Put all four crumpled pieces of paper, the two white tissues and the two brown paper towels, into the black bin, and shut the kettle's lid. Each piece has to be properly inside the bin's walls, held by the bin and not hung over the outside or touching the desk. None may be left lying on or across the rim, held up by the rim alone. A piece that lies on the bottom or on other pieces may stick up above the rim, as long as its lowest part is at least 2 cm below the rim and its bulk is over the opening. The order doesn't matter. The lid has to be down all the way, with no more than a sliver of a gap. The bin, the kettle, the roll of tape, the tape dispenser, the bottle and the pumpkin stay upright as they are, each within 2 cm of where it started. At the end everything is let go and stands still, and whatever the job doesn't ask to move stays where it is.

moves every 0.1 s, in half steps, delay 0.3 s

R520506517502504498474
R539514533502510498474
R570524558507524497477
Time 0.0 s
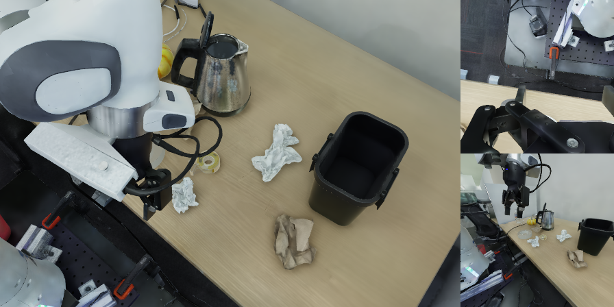C560 R455643311483594471414501551087e371550264

R590530573511534494488
R595530578514544488500
R587530575514550486500
R584528572513552484500
R584528568513554484500
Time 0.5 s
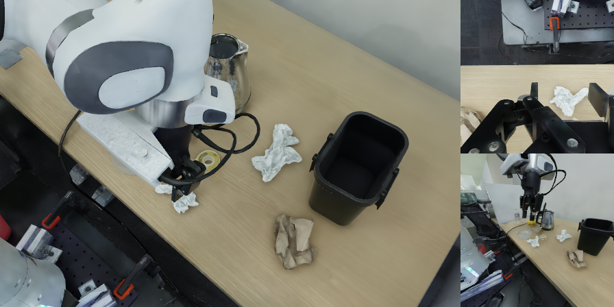C560 R473650326484597483430501572062e385544277

R582530568511556481500
R582532568507556479500
R582532568504554476500
R584534570503554478500
R589536567499552478500
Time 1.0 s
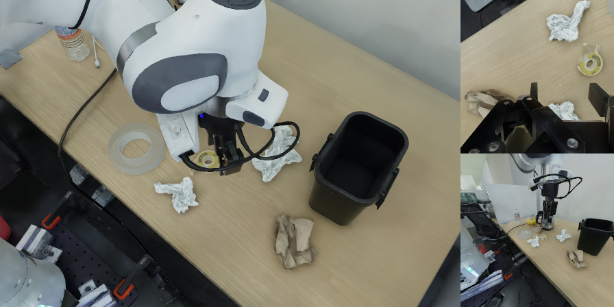C560 R493656342495600499471500596062e400542290

R591538565497550479500
R591544567497544483500
R589546565496536485500
R566544543496522489500
R541538525497512495500
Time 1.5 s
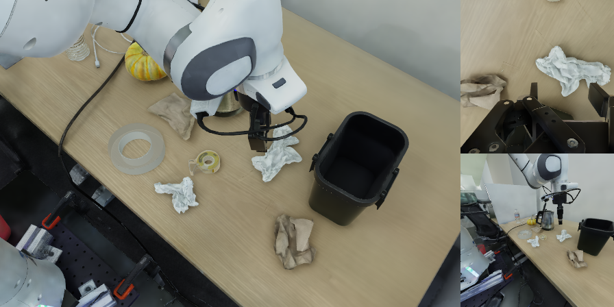C560 R515666360514599498520499598062e415545307

R516516502
R508500501
hold
hold
hold
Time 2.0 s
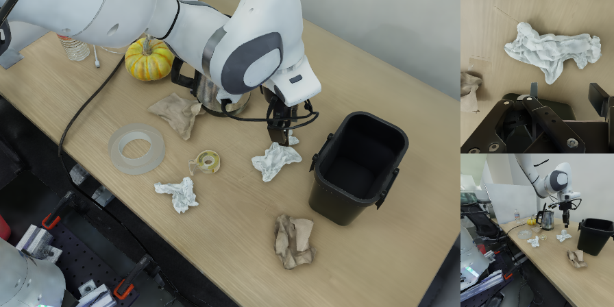C560 R527675367519598493535500594062e427553318

hold
R507524491
R515548482
R528582478
R529594482
R522576491
R516552499
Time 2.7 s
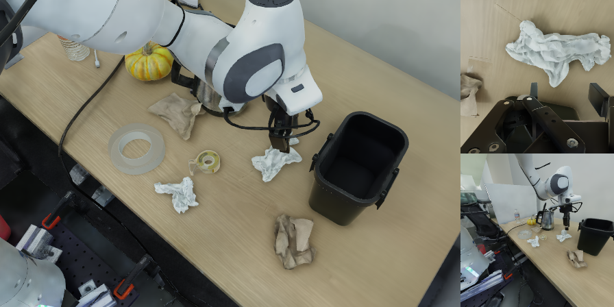C560 R529681365519598493535500594062e430554320

R510532502
R510530500
R508520499
R506506503
R501496504500500498460
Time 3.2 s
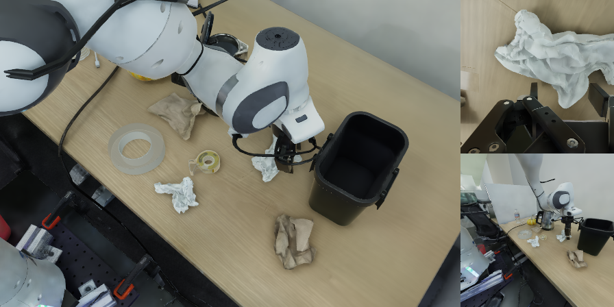C560 R532697363519598493535500594062e438562325

R500498502500500500460
R500500498500500500460
R500500498500500500460
R500500500500500500461
R500500502500500500471
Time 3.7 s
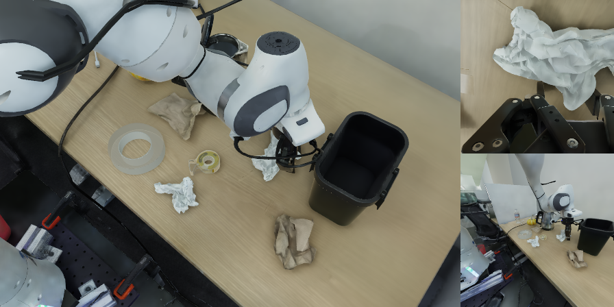C560 R533699363519598493535500594039e439563326

R500500500500500500471
R500500500500500500471
hold
R500476500
R500450500
R484414483
R470400469
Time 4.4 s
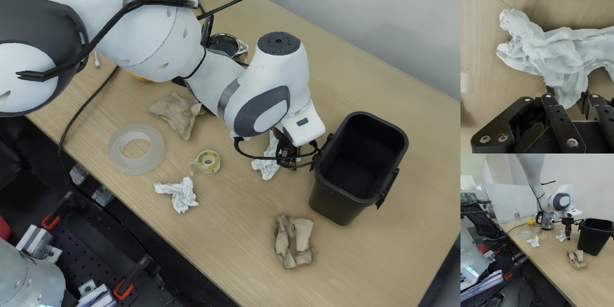C560 R533698363519598493535500594029e437561324

R455394450500502502490
R451394442499506504490
R455392436499506508490
R461390439501506508490
R492400448501506508490
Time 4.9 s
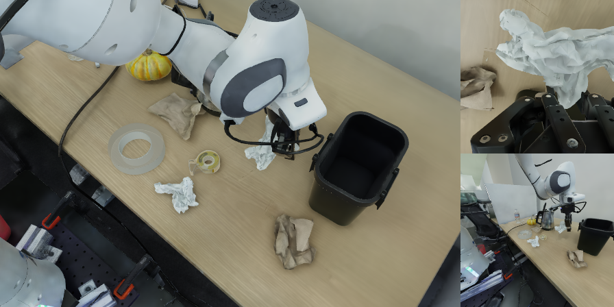C560 R526672354518598493537500593029e424550313

R515412454501506508490
R567444470501506508490
R601464486501506508490
R630494500501504506490
R636506509
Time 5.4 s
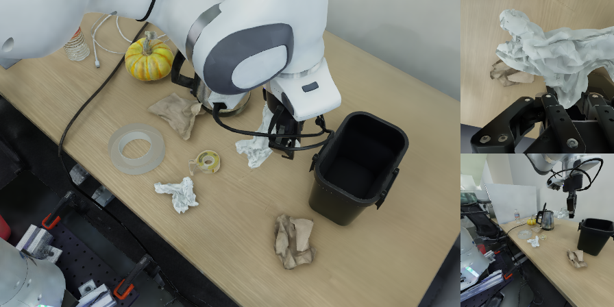C560 R527647341511599493542502591029e417546303

R628516512
R620522511
R581528511
R549528508
R515514504
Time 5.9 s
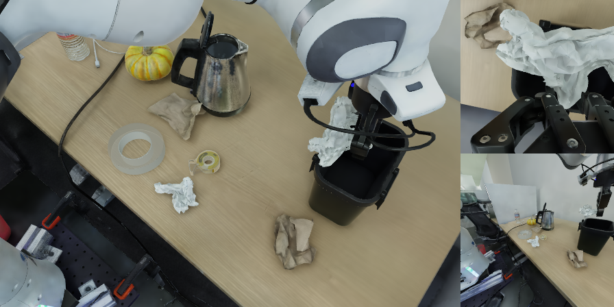C560 R560650341509599493544502590029e437557314

R506500503
hold
hold
hold
hold
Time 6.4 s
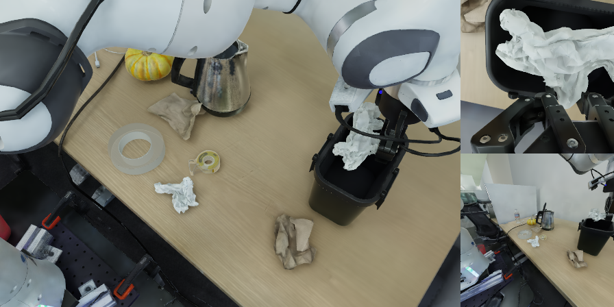C560 R566653342508599493544503590029e446564318

R498522502
R498546502500496502490
R500576500
R504586501
R502586500
R502584500
R504578501
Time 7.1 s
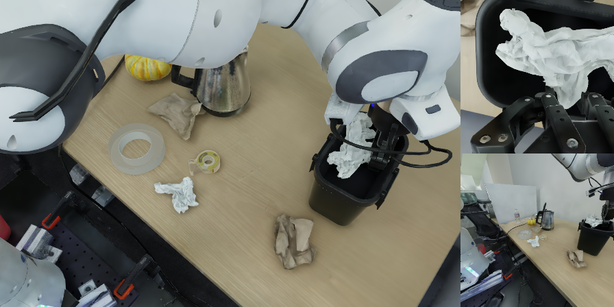C560 R565667342507599493542503590029e448567319

R504574501
R502556502
R502542500
R502530500
R502528500
